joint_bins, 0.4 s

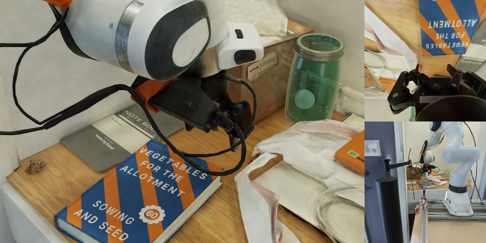R joints 22 34 -2 -113 -1 161 3, 633 234 76, 23 8 -97, -32 95 0, 88. Camera 220 -306 574, 45 69 -57, 84 -54 0

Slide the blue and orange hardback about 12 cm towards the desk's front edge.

130 136 128 135 127 129 131 174
